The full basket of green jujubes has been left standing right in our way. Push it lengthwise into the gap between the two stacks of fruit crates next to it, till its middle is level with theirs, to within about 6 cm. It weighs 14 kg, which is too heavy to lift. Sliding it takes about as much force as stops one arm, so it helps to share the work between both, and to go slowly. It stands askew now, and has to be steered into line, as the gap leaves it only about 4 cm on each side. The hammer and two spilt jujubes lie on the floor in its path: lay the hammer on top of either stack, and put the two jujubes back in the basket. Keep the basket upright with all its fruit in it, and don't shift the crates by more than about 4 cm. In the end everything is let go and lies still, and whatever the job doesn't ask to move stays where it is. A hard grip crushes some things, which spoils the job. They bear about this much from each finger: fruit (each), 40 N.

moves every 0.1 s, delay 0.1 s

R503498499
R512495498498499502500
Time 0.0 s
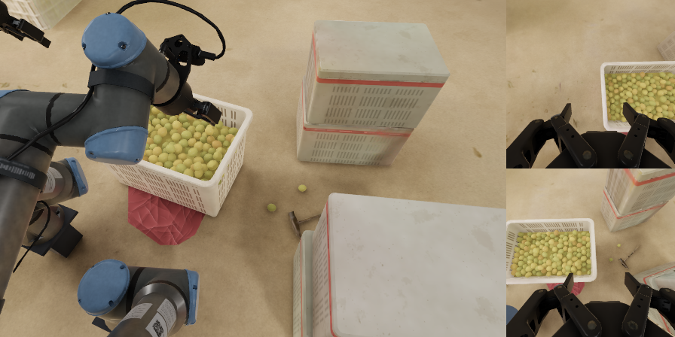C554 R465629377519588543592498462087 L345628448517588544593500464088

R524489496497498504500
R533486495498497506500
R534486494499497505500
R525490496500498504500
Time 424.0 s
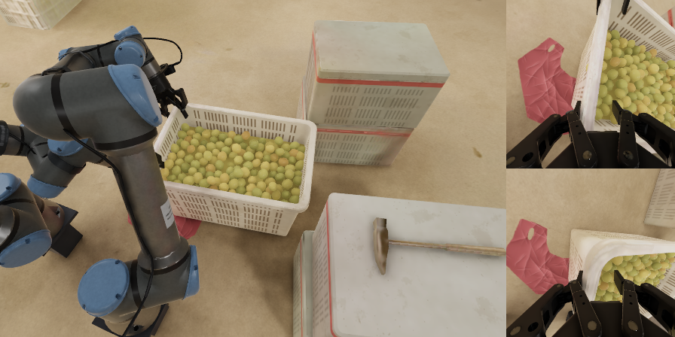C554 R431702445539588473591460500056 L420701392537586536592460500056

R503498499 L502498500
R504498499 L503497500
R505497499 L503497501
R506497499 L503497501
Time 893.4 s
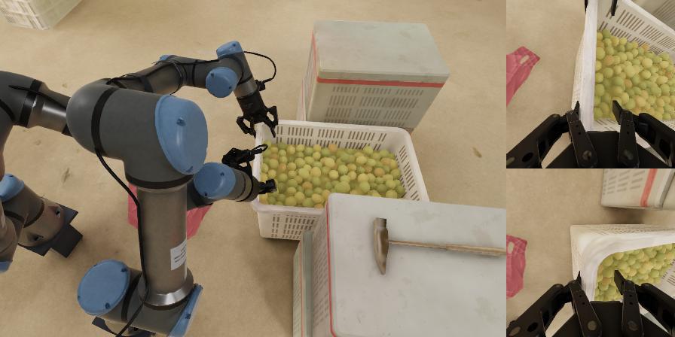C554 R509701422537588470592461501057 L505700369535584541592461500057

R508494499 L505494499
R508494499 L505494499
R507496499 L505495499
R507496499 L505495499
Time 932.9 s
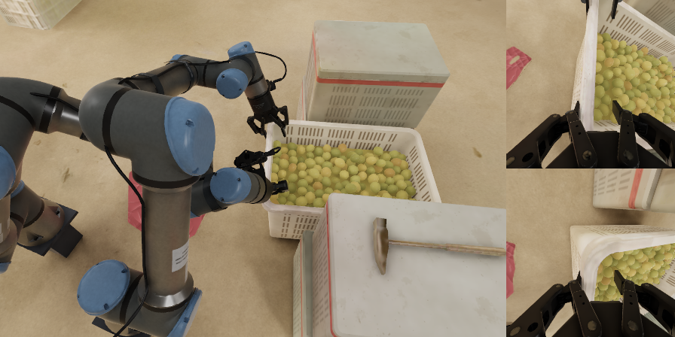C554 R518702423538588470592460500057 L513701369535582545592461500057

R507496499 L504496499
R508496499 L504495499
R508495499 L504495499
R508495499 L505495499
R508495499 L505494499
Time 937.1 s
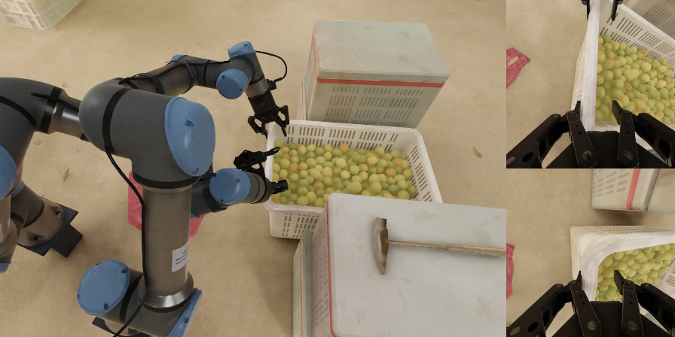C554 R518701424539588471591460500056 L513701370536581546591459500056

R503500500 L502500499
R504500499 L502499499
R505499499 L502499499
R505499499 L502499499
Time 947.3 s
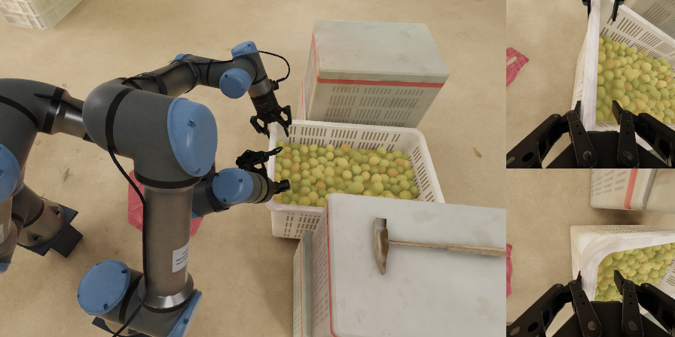C554 R520701423538588470592460500056 L515701370536581546591460500056

R503501500 L502501499
R503500499 L501500499
R504499499 L502500499
R505499499 L502499499
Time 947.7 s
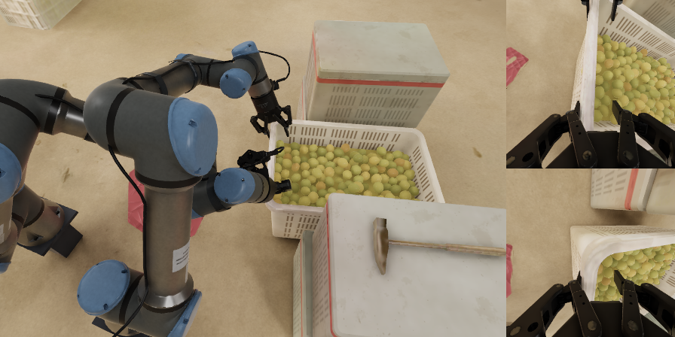C554 R520702424538588470592460500056 L516700370536581546592460500056

R505498499 L503499499
R506498499 L503498499
R507497499 L504497499
R507497499 L504496499
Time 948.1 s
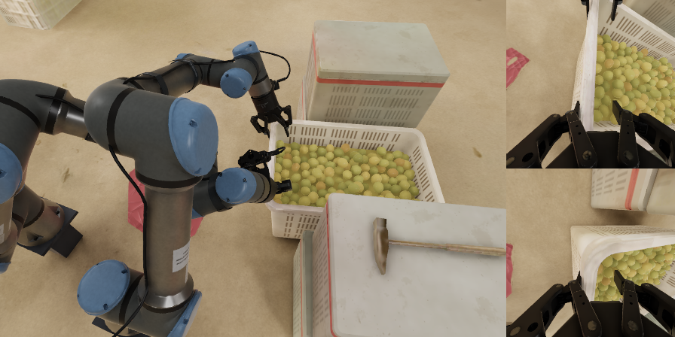C554 R520702424537588470592461500056 L516701370535582546592461500057

R507496499 L504496499
R507496499 L504496499
R508496499 L504495499
R508495498 L504495499
R508495498 L504495499
R508495498 L505494499
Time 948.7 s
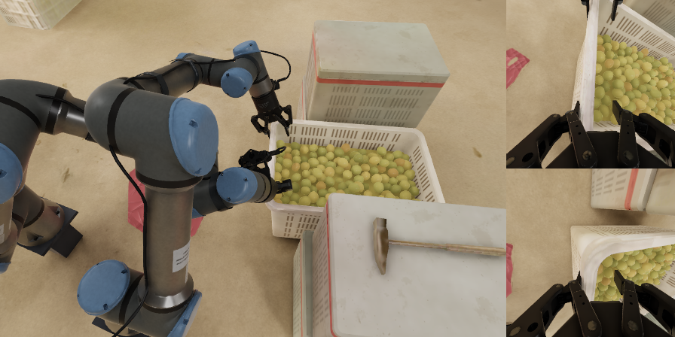C554 R521701424537588470592461500057 L516700370534582546592461500057

R508495498 L505494499
R508495498 L505494499
R508495498 L505494499
R508494499 L505493499
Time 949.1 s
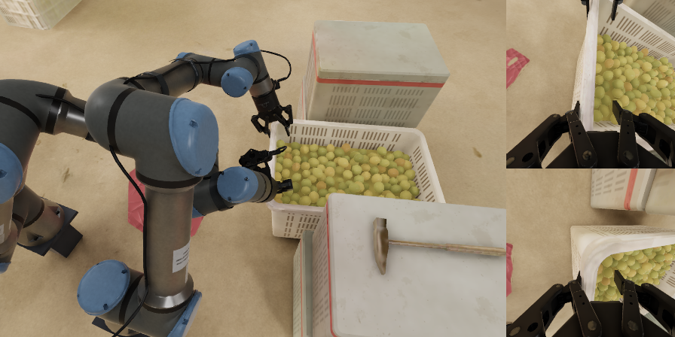C554 R521701424537588470592461500057 L516700370534582546592462500057

R508494498 L505493499
R508495498 L505494499
R508496498 L505495499
R508496499 L505495499
R508496499 L505495499
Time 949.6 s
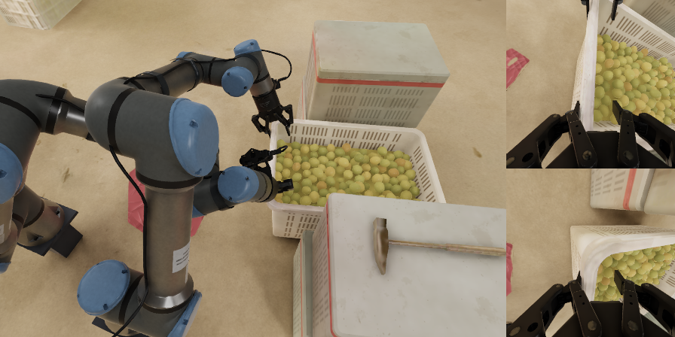C554 R521701424537588470592461500057 L517699370534582546592462500057

R508496499 L505495499
R508496498 L505495499
R508496498 L505495499
R500500500500500500500 L500500500500500500500
R500500500 L500500500
R499495499 L498497501
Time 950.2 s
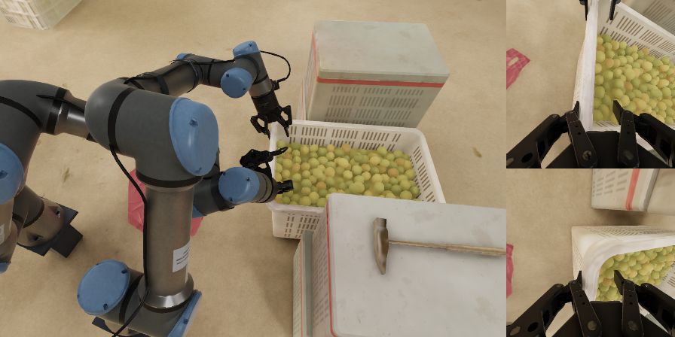C554 R520702424537588470592461500056 L516700370534582546592462500057

R499496498 L498499502
R493497499 L490502502
R495499499 L491502502
R496499500 L496501501
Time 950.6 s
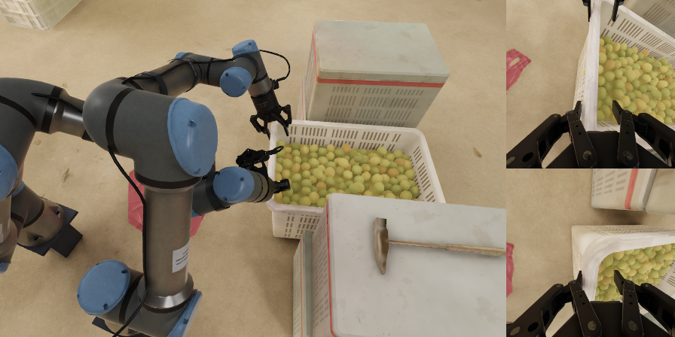C554 R519701424537588470592461500056 L514700370535582546592461500056

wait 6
R501501500500500499500 L501501499
R502502499501500498500 L502502499500500498500
R503502499 L503503499
R503502499 L503503498
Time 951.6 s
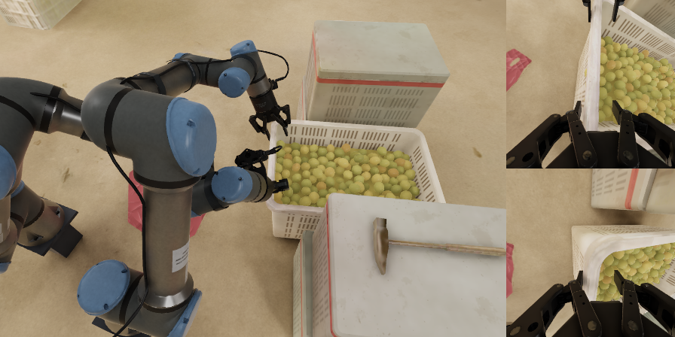C554 R519701423538588471592460500056 L514700370536582546592460500056

R503501500 L504504498
R504502500 L504503498
R504503500 L504503498
R504503500 L504503498
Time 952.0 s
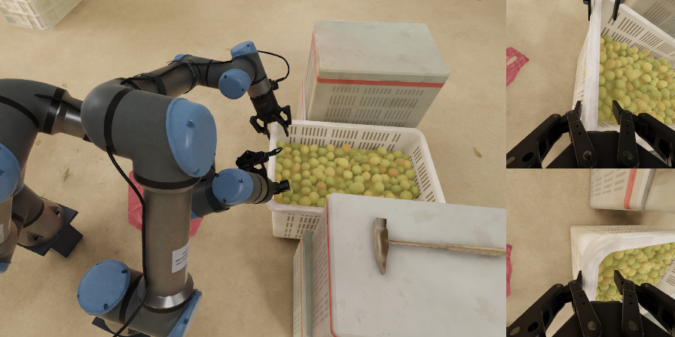C554 R520701423539588471591460500056 L515701370536581546591460500056

R503502500 L504501498
R503501500 L503499499
R503500500 L502498499
R504500499 L502497499
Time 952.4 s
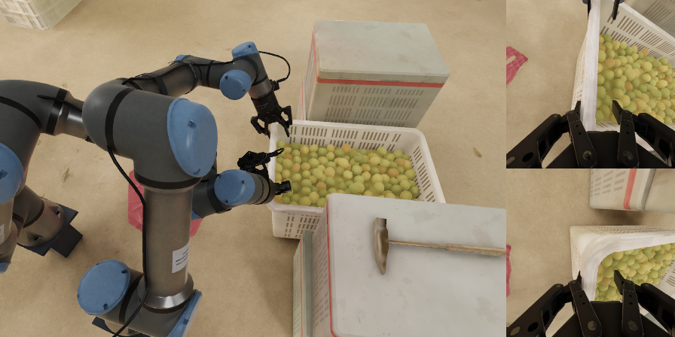C554 R521702423538588471592460500056 L516701370536581546591460500056

R505499499 L502497499
R505499499 L503497499
R506498499 L503497498
R507498499 L503497498
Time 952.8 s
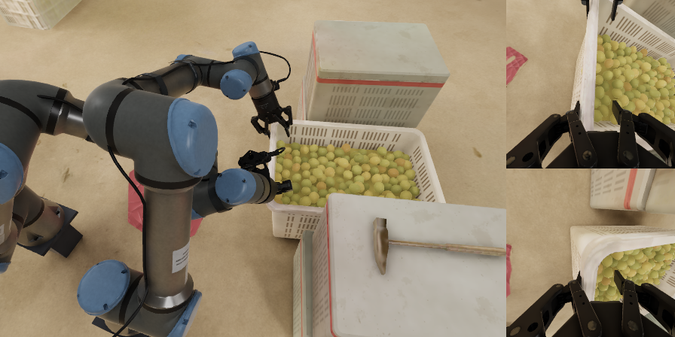C554 R521702423538588471592460500056 L516701370536581546592460500056

R507497499 L503497498
R507497499 L503496498
R507496499 L503496498
R508496499 L504495498
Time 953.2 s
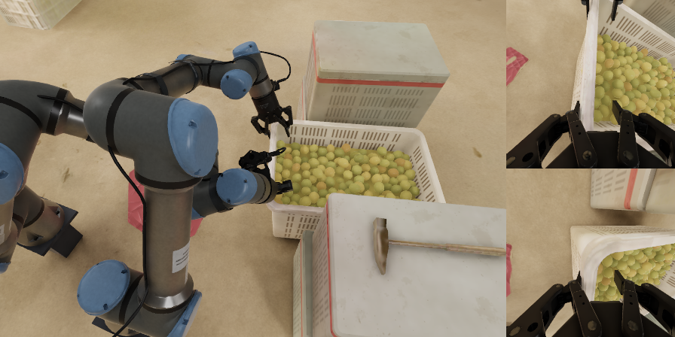C554 R521702423538588471592461500057 L516701370535582546592460500057

R508495499 L504495498
R508495499 L504494498
R508495499 L504494498
R509494499 L505493498
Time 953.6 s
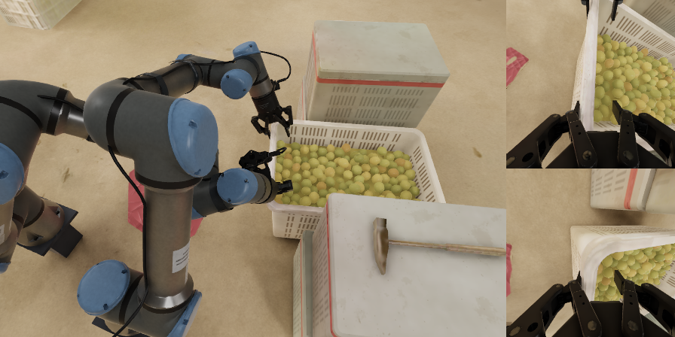C554 R521702423538588471592461500057 L516701370535582546592461500057

R509494499 L505493498
R509493499 L505492498
R509494499 L505493498
R509494499 L505493498
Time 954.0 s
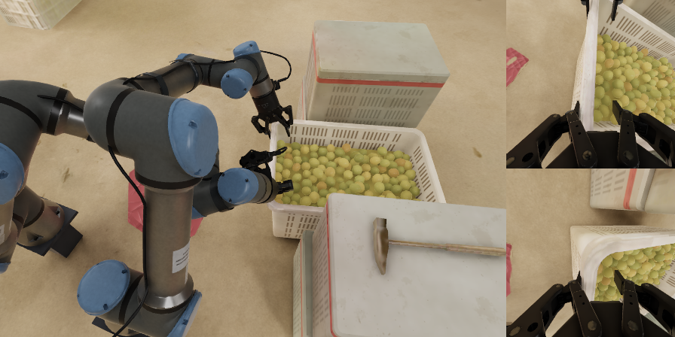C554 R521701423538588471592461500057 L517700370535582546592461500057

R509494499 L505493498
R509494499 L505493498
R509495498 L505494498
R509495498 L505494498
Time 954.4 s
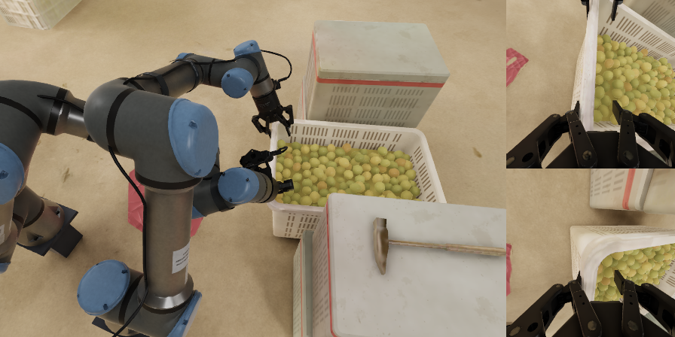C554 R521701423537588471592461500057 L517700370535582546592461500057

R509495498 L505494498
R509495499 L505494498
R509496499 L505495498
R510496498 L505495498
R509496498 L505495498
R510496498 L505495498
R510495499 L505494498
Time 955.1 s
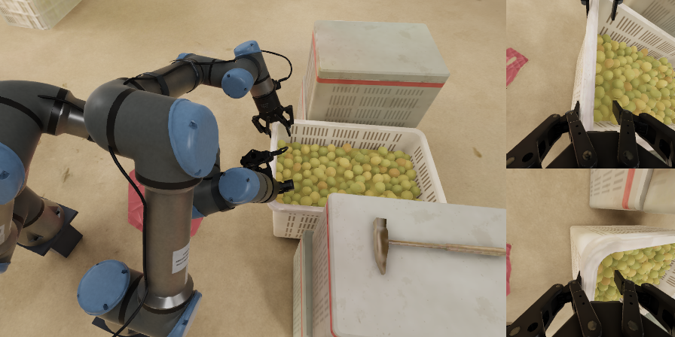C554 R522701423538588471592461500057 L517700370535582546592461500057

R510495499 L505494498
R510495499 L505494498
R510495498 L505494498
R510495499 L506494498
R510496499 L506495498
R510496499 L506495498
R510496498 L506495498
R509496498 L505495498
R509496498 L505495498
